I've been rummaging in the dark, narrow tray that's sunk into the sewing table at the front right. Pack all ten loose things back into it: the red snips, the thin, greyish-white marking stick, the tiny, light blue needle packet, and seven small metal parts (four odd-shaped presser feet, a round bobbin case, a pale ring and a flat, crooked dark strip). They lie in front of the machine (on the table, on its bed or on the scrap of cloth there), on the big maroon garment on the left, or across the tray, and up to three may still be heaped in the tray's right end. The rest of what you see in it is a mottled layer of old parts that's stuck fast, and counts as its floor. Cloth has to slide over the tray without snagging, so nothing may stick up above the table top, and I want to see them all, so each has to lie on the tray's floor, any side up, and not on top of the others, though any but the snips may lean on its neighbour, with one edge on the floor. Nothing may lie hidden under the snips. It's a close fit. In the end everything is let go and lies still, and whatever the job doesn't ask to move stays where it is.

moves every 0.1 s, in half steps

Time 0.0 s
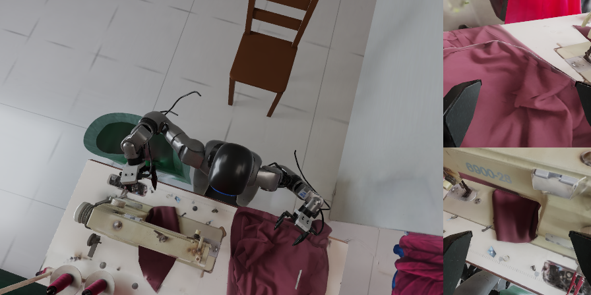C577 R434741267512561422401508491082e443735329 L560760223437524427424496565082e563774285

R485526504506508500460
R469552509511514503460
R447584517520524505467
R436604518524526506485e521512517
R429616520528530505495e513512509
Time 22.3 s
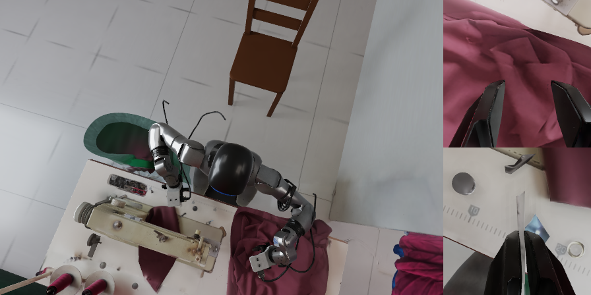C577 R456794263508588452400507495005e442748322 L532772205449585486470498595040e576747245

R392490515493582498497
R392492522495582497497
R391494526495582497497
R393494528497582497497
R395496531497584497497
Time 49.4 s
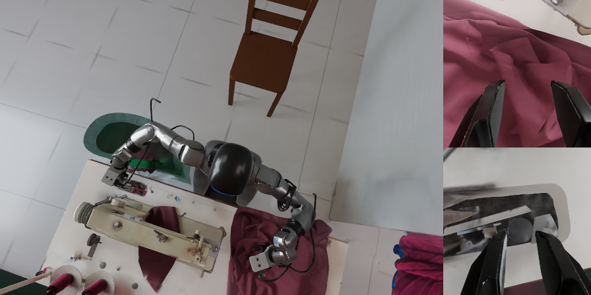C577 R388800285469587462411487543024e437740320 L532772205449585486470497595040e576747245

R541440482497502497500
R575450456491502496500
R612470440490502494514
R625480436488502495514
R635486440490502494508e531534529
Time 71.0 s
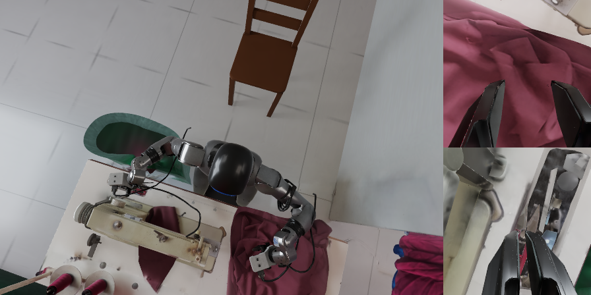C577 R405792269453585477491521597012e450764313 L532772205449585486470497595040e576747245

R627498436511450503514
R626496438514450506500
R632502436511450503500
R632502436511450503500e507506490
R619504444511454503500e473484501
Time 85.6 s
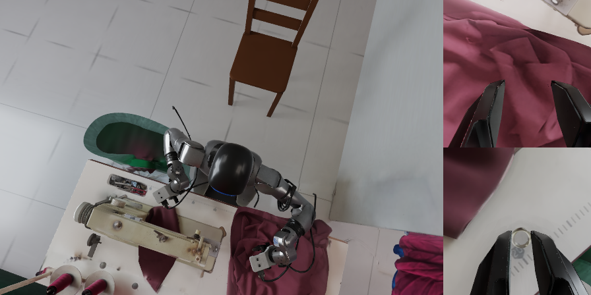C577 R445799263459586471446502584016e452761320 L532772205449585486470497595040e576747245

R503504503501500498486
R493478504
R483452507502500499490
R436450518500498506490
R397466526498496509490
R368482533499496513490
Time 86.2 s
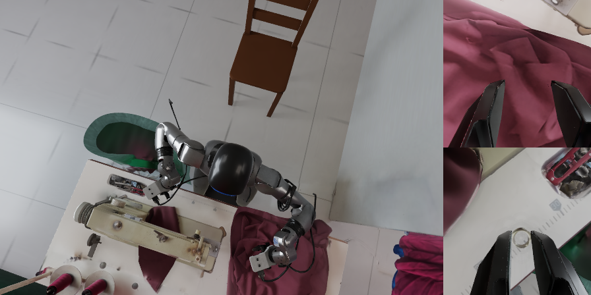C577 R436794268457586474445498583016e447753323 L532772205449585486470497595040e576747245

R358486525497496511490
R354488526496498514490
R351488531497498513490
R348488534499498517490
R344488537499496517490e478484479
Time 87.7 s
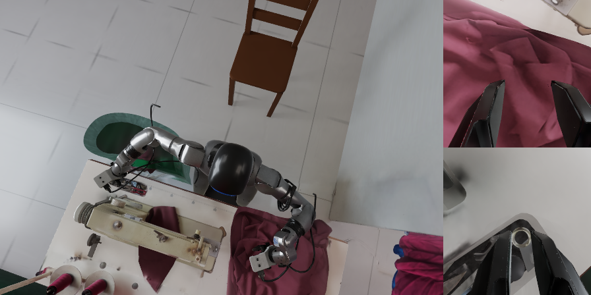C577 R381799280448580471440489579016e436743315 L532772205449585486470497595040e576747245

R489486497
R493488498
R495492497
R498496499
hold
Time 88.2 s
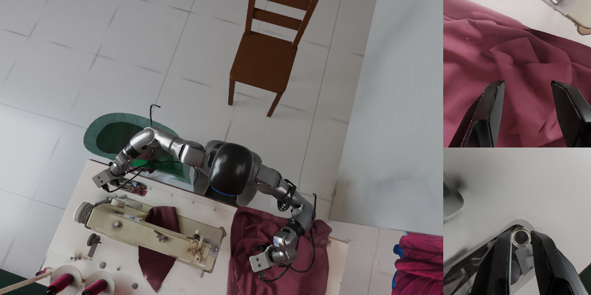C577 R380798280446579471440489579016e436743315 L532772205449585486470497595040e576747245

hold
R499510498501500502507
R501522496
R501532498
R505538505
R504526505
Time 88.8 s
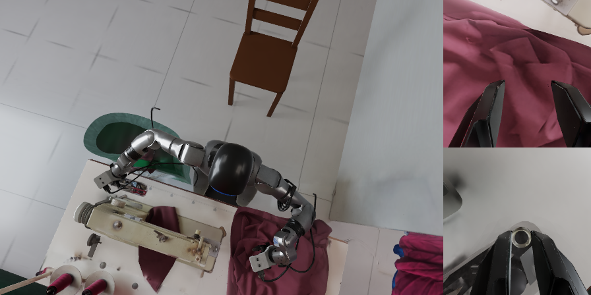C577 R379802279445578470441489580016e436745314 L532772205449585486470497595040e576747245

R504516505
R503510503501498498514
R504508501
R504508501501498498496
R502506501502500499492
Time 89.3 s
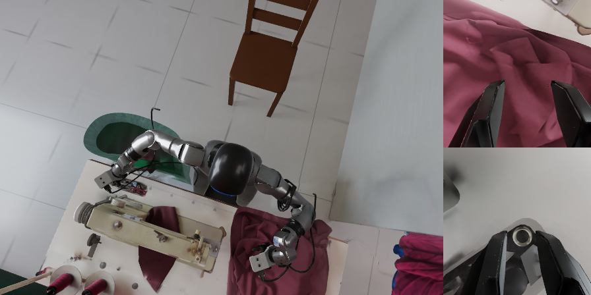C577 R379803279446579470440489579022e436746313 L532772205449585486470497595040e576747245

R502504501
R502504501
R502504501
R502502499
R502476499
R502448499
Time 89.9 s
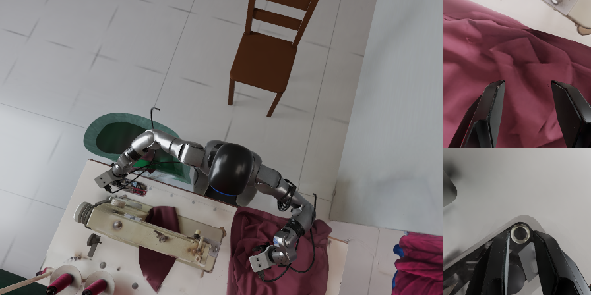C577 R380801280446579472440487579020e436744314 L532772205449585486470497595040e576747245

R512424499497492497500
R523414494495482495500
R552440494494464487540
R572462490491448482540
R581478494492440479540
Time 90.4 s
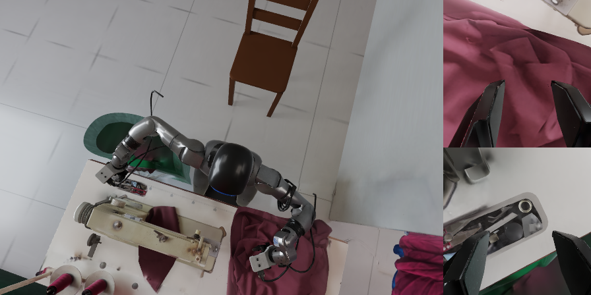C577 R390791284462585463423494564059e438732323 L532772205449585486470497595040e576747245

R580480496495438481528
R565482494496446487515
R550486494497458490505
R526490495499476496500
R510494497499490498500
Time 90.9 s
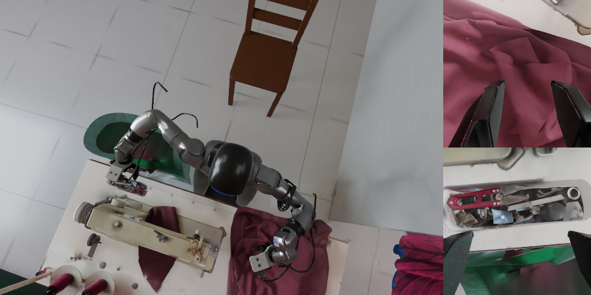C577 R401789285484587453407503537080e441727327 L532772205449585486470497595040e576747245

R499494498
R498494501
R498496501
R498496501
hold
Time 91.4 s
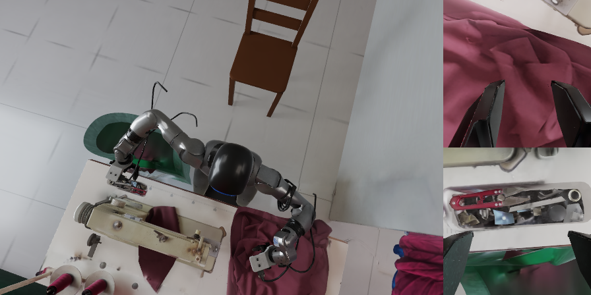C577 R401788285485587453407503536080e441726327 L532772205449585486470497595040e576747245

hold
hold
hold
hold
hold
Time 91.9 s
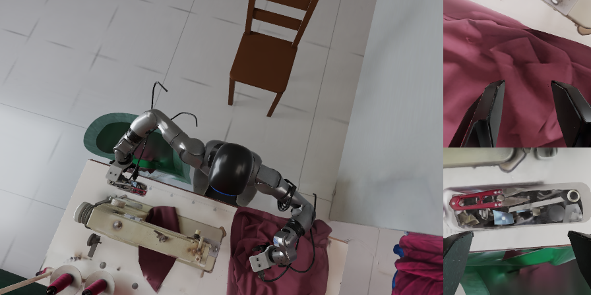C577 R401788285484587453407503536080e441726327 L532772205449585486470497595040e576747245

hold
hold
hold
hold
hold
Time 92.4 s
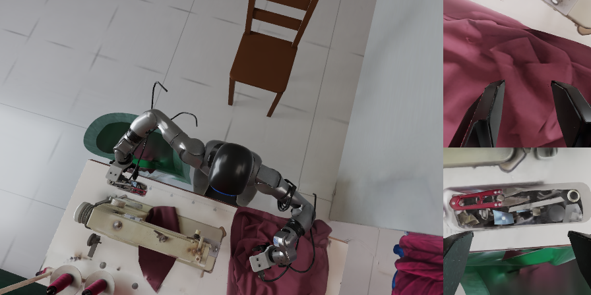C577 R401788285484587453407503536080e441726327 L532772205449585486470497595040e576747245

hold
hold
hold
hold
hold
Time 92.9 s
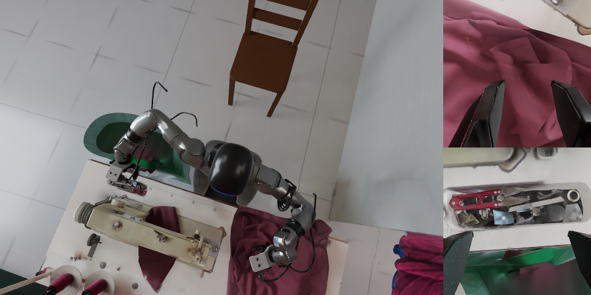C577 R401788285484587453407503536080e441726327 L532772205449585486470497595040e576747245

done
